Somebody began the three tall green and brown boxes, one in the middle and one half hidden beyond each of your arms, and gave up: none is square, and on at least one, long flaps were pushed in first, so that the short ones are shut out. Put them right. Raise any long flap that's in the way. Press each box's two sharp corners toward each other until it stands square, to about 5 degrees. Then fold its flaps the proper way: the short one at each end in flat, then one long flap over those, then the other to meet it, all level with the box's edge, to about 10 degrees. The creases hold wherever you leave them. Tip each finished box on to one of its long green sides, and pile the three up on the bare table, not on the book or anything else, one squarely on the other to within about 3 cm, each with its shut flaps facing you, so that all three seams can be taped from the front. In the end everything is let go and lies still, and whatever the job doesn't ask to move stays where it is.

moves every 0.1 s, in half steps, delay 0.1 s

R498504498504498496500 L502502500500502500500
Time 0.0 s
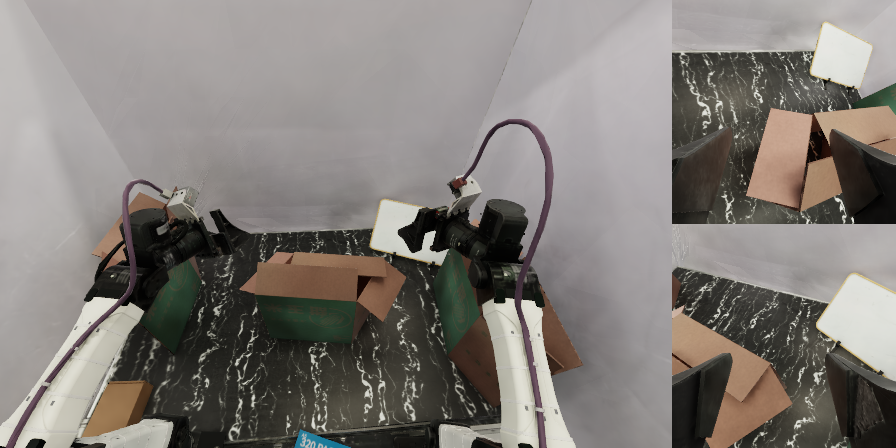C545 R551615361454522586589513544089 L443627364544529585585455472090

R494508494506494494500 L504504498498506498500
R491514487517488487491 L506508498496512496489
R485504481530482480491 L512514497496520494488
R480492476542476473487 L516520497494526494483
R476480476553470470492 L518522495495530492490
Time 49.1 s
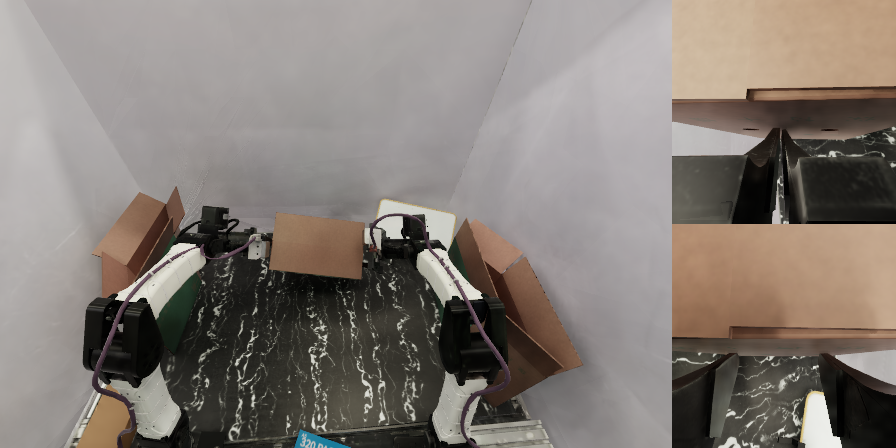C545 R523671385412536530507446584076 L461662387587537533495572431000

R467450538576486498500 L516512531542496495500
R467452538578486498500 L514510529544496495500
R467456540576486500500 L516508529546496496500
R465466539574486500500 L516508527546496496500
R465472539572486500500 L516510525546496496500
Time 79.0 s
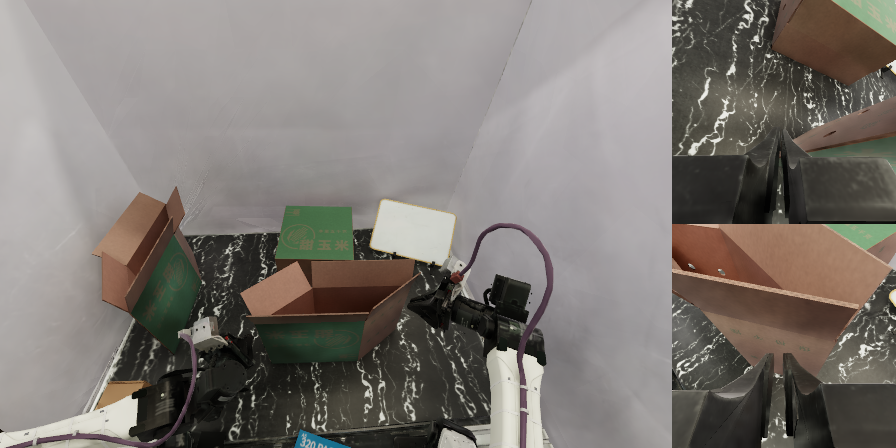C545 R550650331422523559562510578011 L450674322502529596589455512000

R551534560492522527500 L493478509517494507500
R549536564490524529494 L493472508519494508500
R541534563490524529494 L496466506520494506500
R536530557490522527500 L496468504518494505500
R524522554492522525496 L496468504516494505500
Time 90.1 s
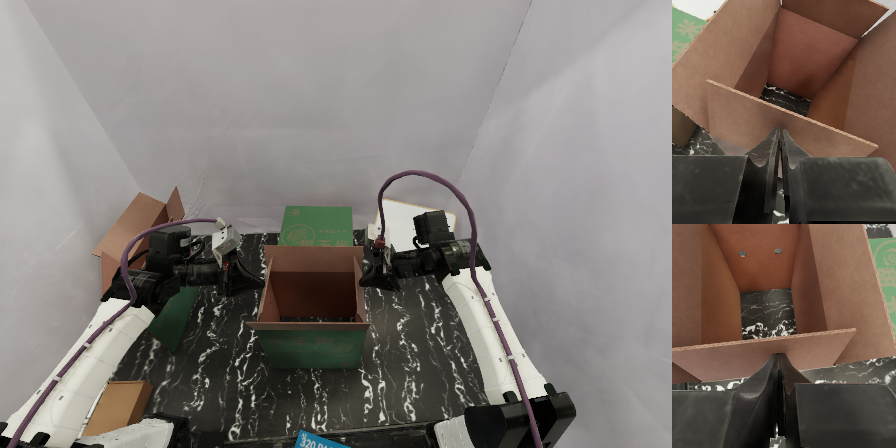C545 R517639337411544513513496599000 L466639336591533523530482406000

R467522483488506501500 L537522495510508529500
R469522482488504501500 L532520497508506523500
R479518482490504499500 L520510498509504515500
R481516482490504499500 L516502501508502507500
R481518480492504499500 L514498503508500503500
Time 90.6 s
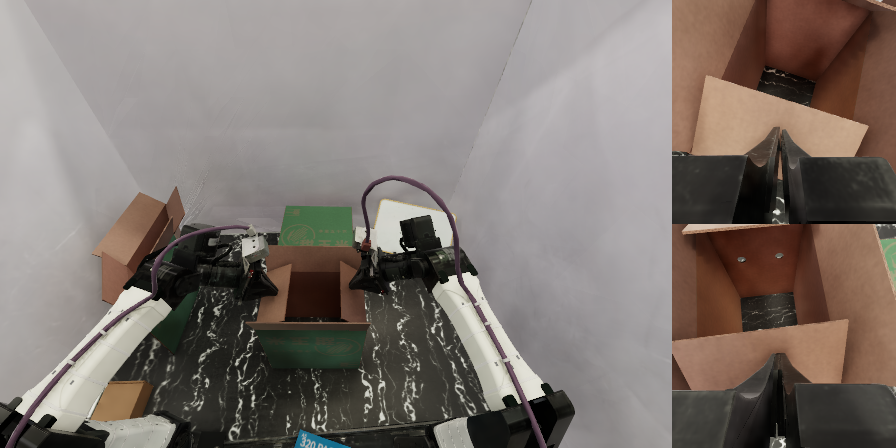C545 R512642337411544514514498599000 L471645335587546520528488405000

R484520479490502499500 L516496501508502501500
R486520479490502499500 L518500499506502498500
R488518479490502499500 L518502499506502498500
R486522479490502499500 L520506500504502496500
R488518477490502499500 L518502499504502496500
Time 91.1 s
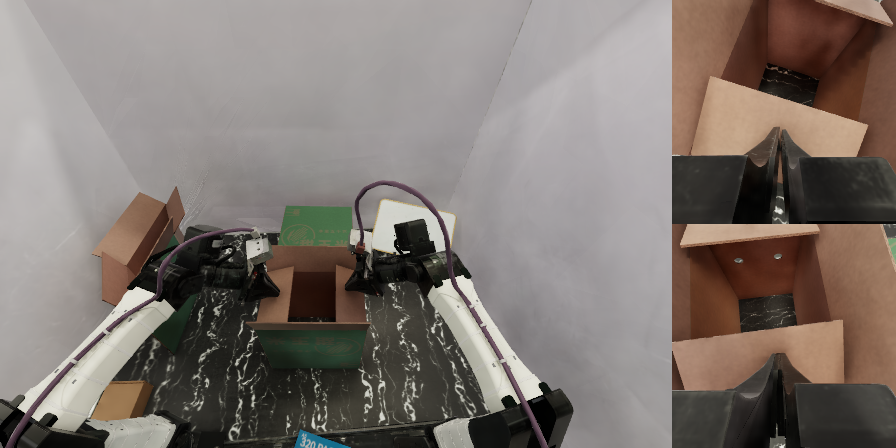C545 R510645337412545514515498599000 L472647335586547520528489405000

R490516477492502499500 L516500499504502496500
R492514477492502499500 L516496499504502496500
R494510477492500499500 L514496499504502496500
R496508478492500499500 L514494499
R496506478490500501500 L512494497
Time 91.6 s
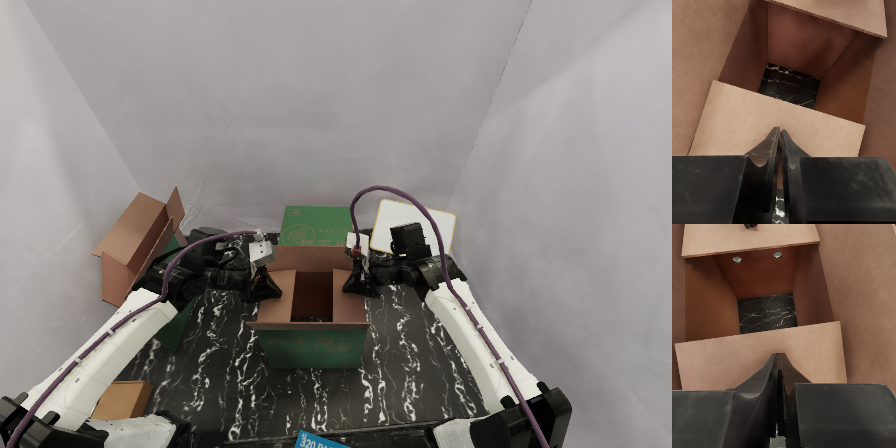C545 R509647337412545514515498599000 L473648335586547520528490404000

R498506478490500499500 L512492497
R496508476490500499500 L512492497
R498508476490500499500 L512492497
R498508476490500499500 L510492497
R499504482492500499500 L504494498
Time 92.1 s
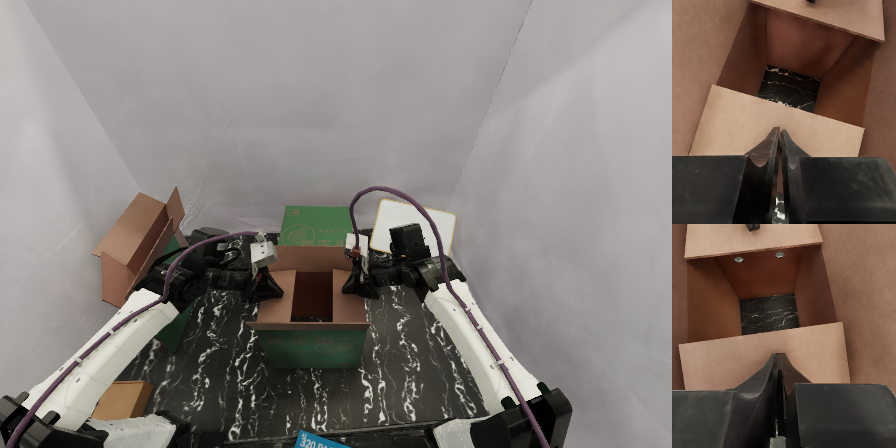C545 R508647336412545514515499599000 L475648335586546520527491404000

R501502488 L502494500
R501504492 L500496498
R500506496 L498496498
R500504498 L498496498
L498496498
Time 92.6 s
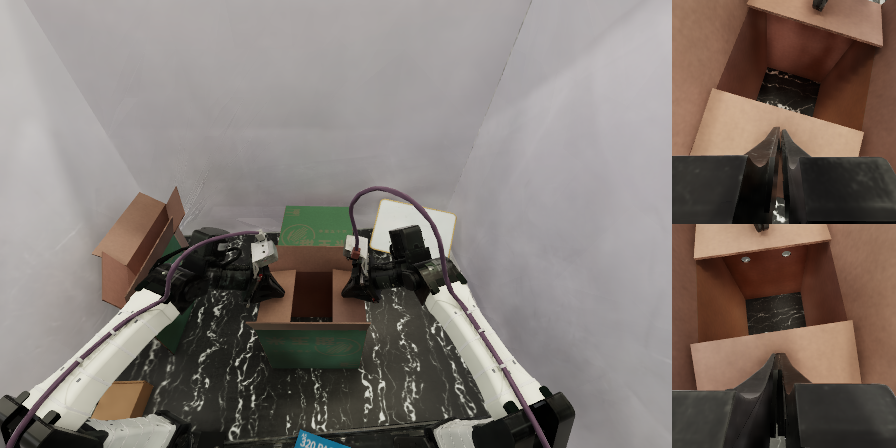C545 R508647334412545513515502599000 L475648335587546520527491404000

L498496498
L498496498
L498496498
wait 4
R502490500 L496490500
R506480498502502500500 L494480500
R497454488504508504500 L485456515500500498500
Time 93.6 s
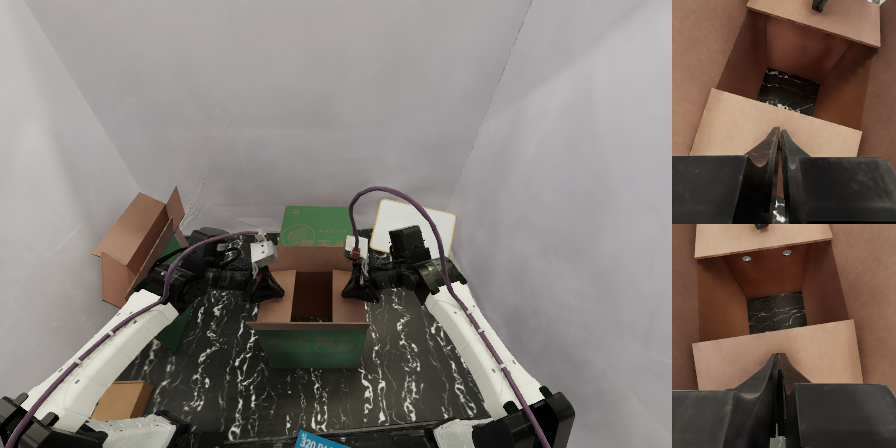C545 R508648334412546512515503599000 L475647335586546520527490404000

R486428477506512506500 L479430532
R461404455509522511500 L475416564505502490500
R441390437515532517500 L475424582501504490500
R437398439517538519500 L486448581497508488500
R444418451512542521500 L496460574497512486500
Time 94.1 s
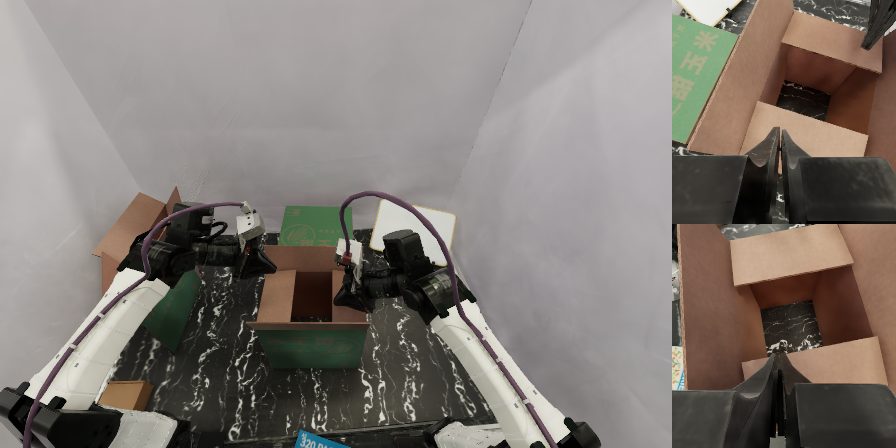C545 R500636320411542518520501598000 L470631348588541526531493405000

R450438474509546519500 L503464562499514484500
R465462505503540514500 L505472539501514488500
R462472503505542514500 L505484544503514484500
R460472495509544517500 L502498552505516482500
R450468476512544521500 L501504568508518481500
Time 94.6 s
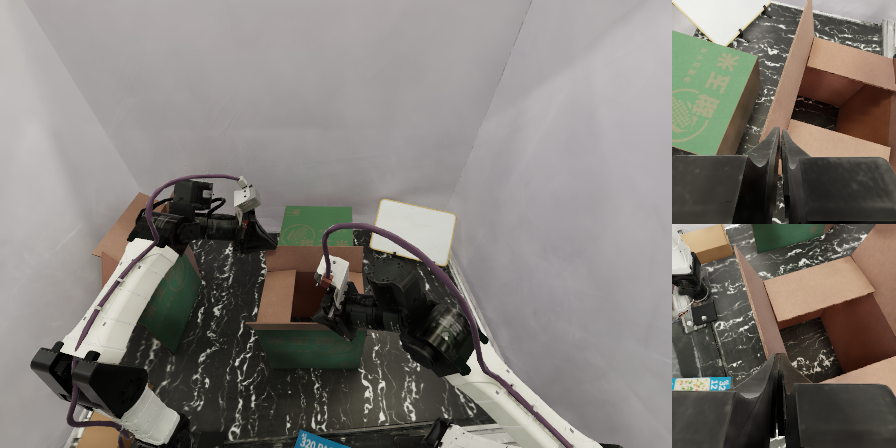C545 R491632310414539533536500593000 L470627357591535521526491404000

R446478476514546525500 L498524578512520479500
R446492496516552529500 L497540570516524477500
R453500514516554531500 L496544554516524477500
R453508532517552533500 L500556530516526479500
R452506546519552538500 L505568514516526479500
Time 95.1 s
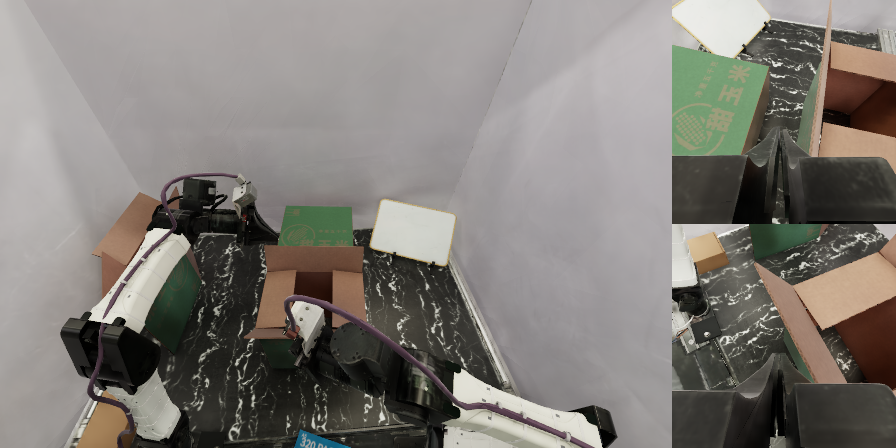C545 R481640298418533547548495587000 L468634369596524515517492402000

R462490549515542535500 L506554504513522485500
R470472554510532531500 L505528488513516489500
R479450559508524529500 L504492476515510493500
R487438569502520522500 L502478454510506499500
R490438577499516514500 L501460436508502505500
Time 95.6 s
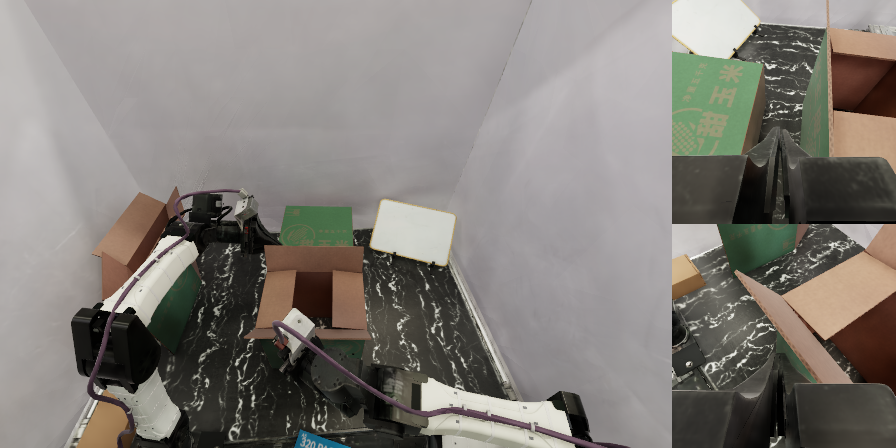C545 R476645304424525560560495579000 L469643367598520509511493401000

R492442582495512508500 L502454420507500509500
R492452576494506504500 L501468414503496512500
R493474570490500497500 L502496418497494516500
R491490565489498493500 L501518430493492517500
R491504561487498491500 L500532448491492517500
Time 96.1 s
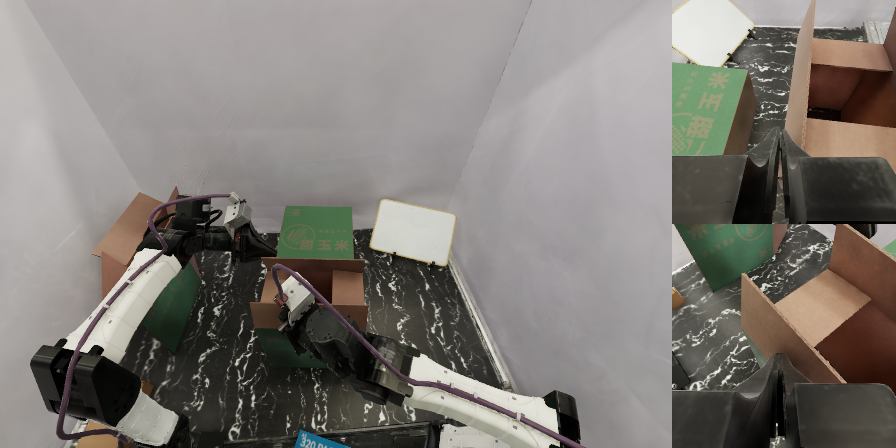C545 R476641319429531563566497575000 L469633352596524512513500401000

R491514558487498489500 L497540460491492517500
R492522550489498489500 L499542468493492517500
R492526546489498489500 L498542470495492518500
R493514534494500494500 L498532480497494514500
R494506528496500496500 L497532482497494514500
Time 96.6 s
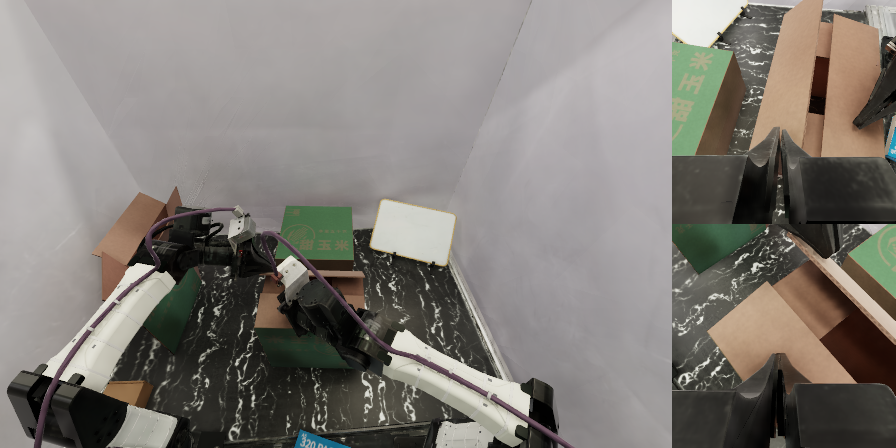C545 R475649326432544559565499576000 L469638345593532515517497401000

R494498524498500498500 L497534482497492514500
R496500524 L500542480495492516500
R496500522 L500542480497492516500
R498500522 L499534488497494514500
R498500522 L497532492497494512500
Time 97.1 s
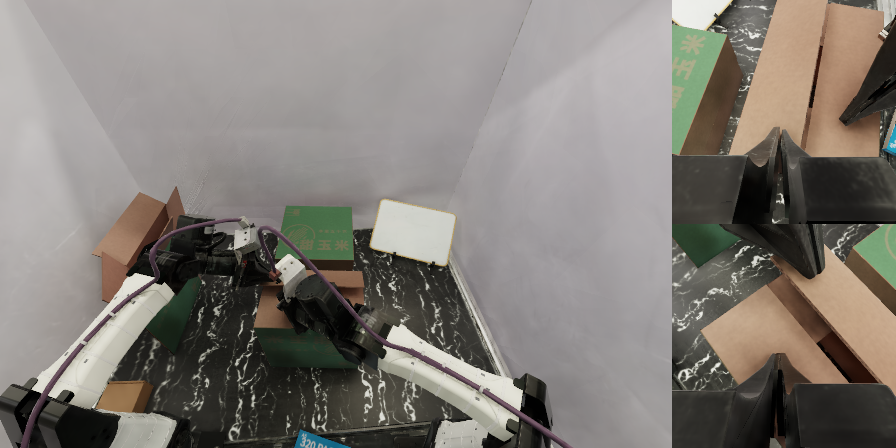C545 R475649326432546557564500577000 L469642342590539518520499402000

R498500522 L498530494495494510500
R498500522 L498534494495494510500
R498500522 L498528494495496510500
R500500520 L498524496497496508500
R503500516 L498520498497496508500
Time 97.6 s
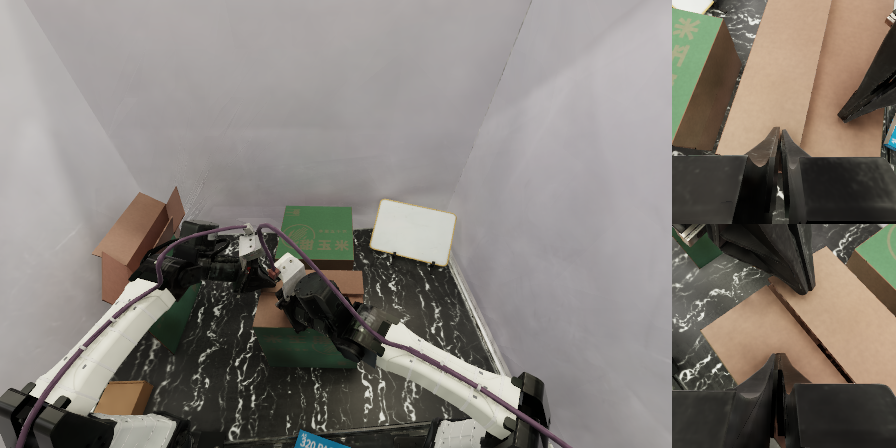C545 R474649327431545556564501577000 L469646341588543520523499403000

R505502512 L500518496498498506500
R503504508 L500514496
R504504506 L500514496
R504506504 L500512496
R504506504 L500512496
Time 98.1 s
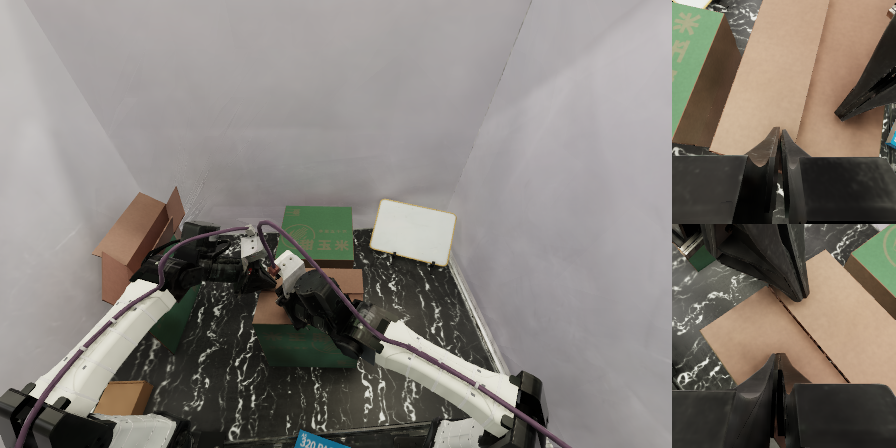C545 R474649328431545557564500577000 L469647341587544521524499403000

R504506504 L500510496
R504506502 L500506498
R504506502
R504506502
R504506502
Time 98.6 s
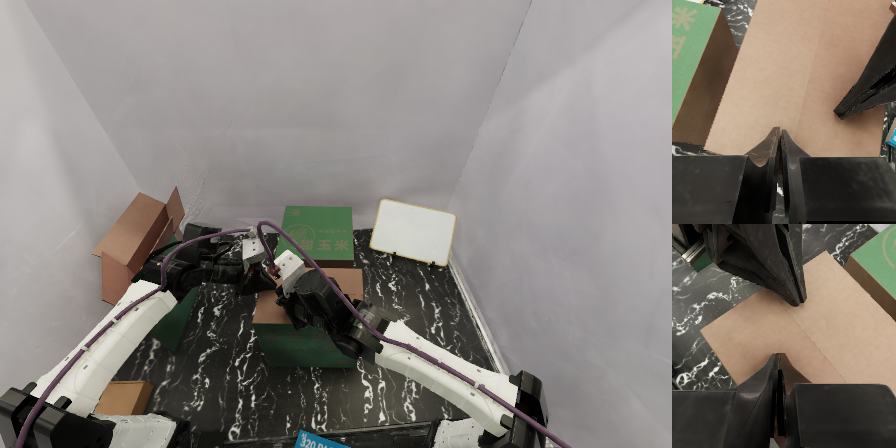C545 R474648329431544557564500577000 L469648340587546520524498403000

R504506502
R504506500
R510496501 L498492500
R514486501498500498500 L496482500
R540476503498492498500 L480472504500500500514
R566464505496484498500 L465460509500502500508
R552456496498480504500 L469462512502504498507
R560460479496472504500 L463476515500506496510
R559460467496464506500 L461498511496512496513
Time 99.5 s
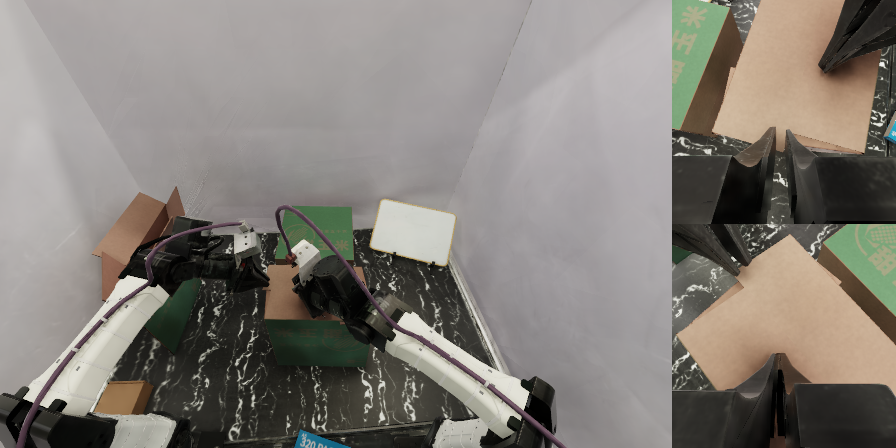C545 R486648335435550558566498575000 L464644341586547522525499403010

R567458465495458510500 L453502512496514496510
R547448462501462514500 L465496511498512494500
R540448453501456516500 L476500502501514492517
R538452451501452516500 L482506495501516492517
R550456454499450516500 L478510496501516490512
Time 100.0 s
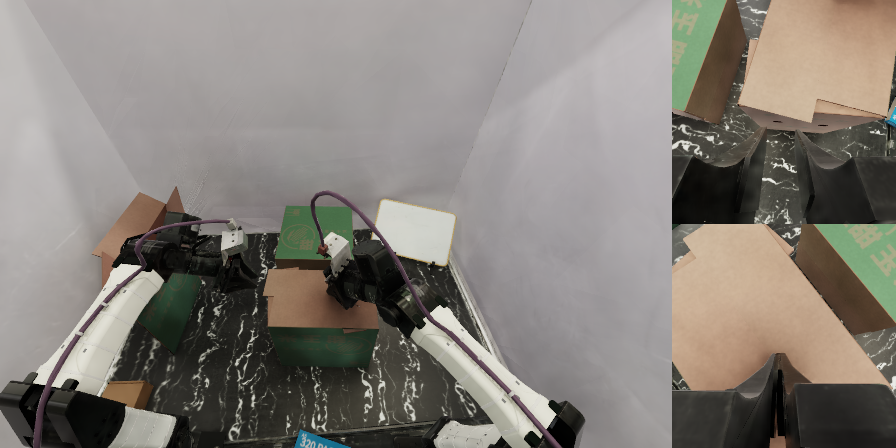C545 R501648336432555548558501581000 L457646342586548518522497402035

R539452459503458518500 L482510501499514492500
R534448453506454521500 L490514499499514490516
R536450451509452519500 L496518496501516490516
R548454454506450521500 L496522496501516488512
R531452458509458519500 L498520496499514488500
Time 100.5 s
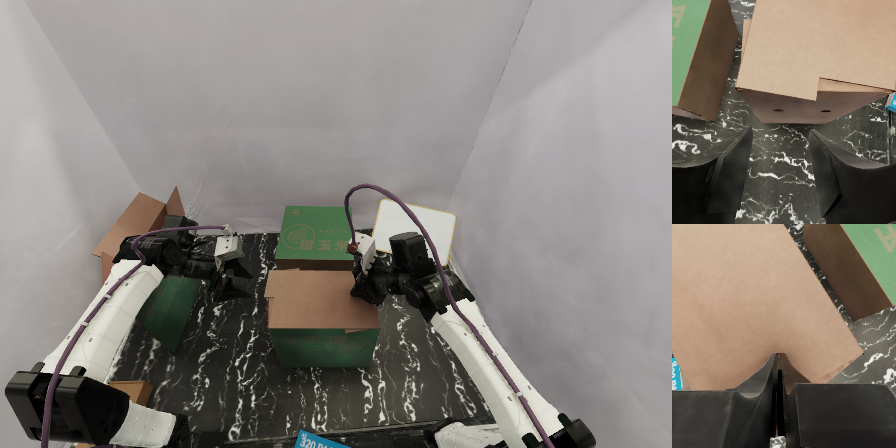C545 R518649337427556538549506587000 L453650341587548513516499401051

R519472461508454521500 L498534496495514488516
R511492467508452521500 L500540496493514487516
R516504473506452523500 L500542496493516487511
R514526479506456523500 L502550496493516487510
R503554482505458518500 L504552498495516488510
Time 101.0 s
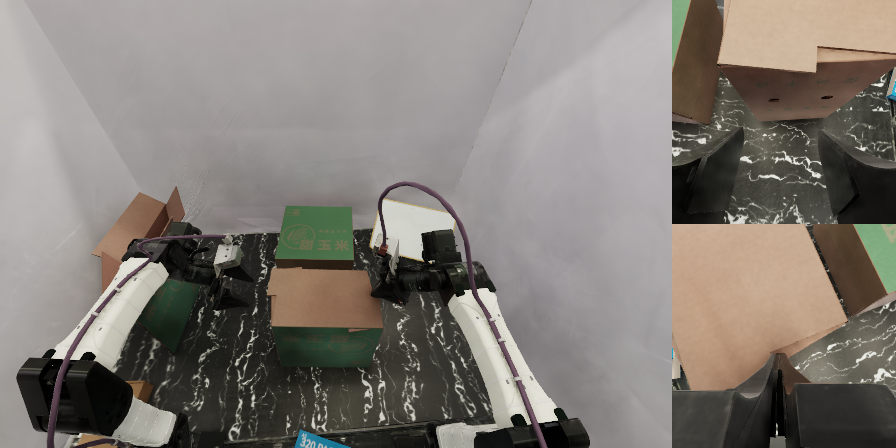C545 R528650337417550526533506594000 L453657341588548505508497400069

R497580486503460514500 L504558496495514486507
R497582486498470506500 L504538498495510486500
R501598490492478499500 L506538500495508486500
R507616492487484491500 L506532504497506486500
R514628497485488485500 L508536503497506486500
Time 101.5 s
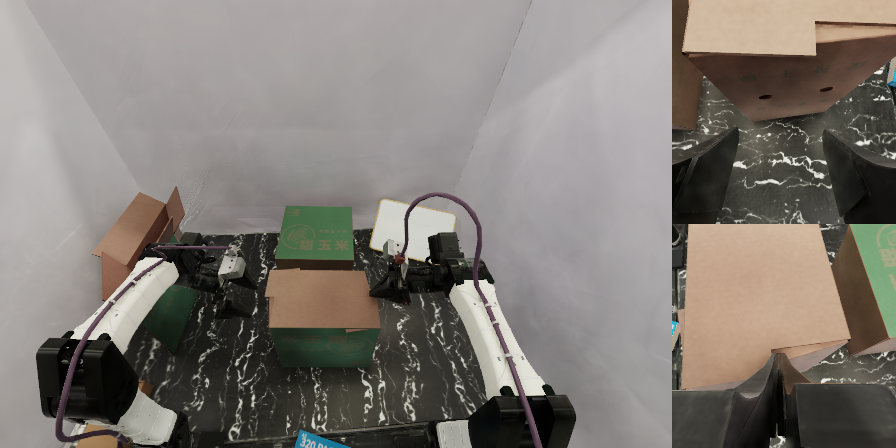C545 R525650336406532513512497599000 L453666339588547499501495400076

R518640497484490477500 L508534507497506486500
R520648500480492470500 L507528509499506486500
R520648500477496464500 L507516509499504488500
R522648498475500460500 L508506507499502488500
R524644498475502456500 L508500505497500488500
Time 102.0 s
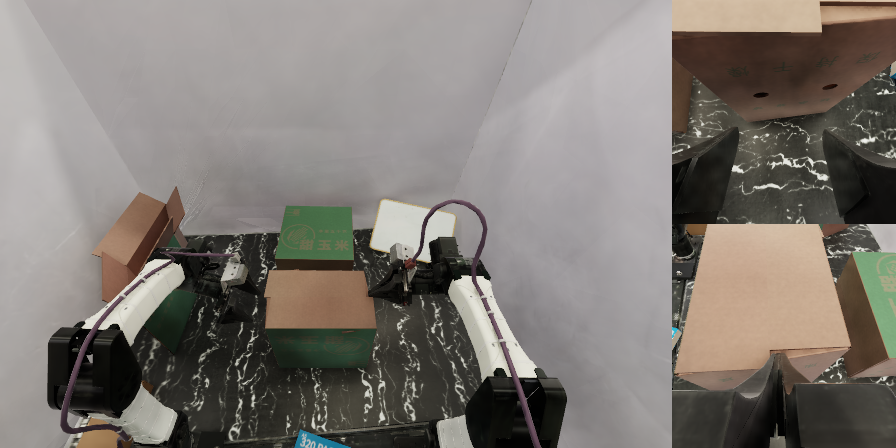C545 R525651336403521508507494600000 L453672339588547496498496400076

R524644498476502454500 L508500505497500488500
R524644498474504452500 L508500503495500488500
R524644498474504452500 L508498503495500488500
R524644498474504452500 L506498502495500490500
R524644498474504452500 L504500502497500492500
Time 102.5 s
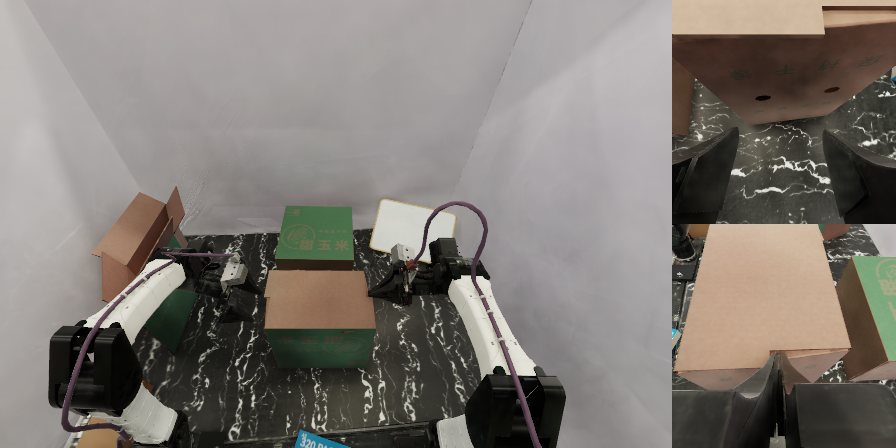C545 R525651336402520508507494600000 L454672339590544495497495400076

R524644500472504452500
R524644500472504450500
R524644500472504450500
R524644498472504450500
R524644498472504450500
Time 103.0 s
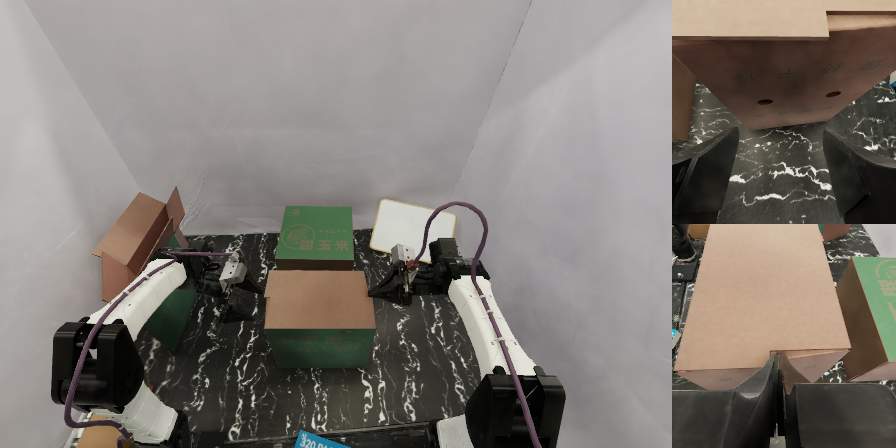C545 R525651336402520508507494600000 L454671340591541495497495400076

R500500500500500500500 L500500500
hold
R500504500
R498512500
R498512500498500494500
R498512500498500494500
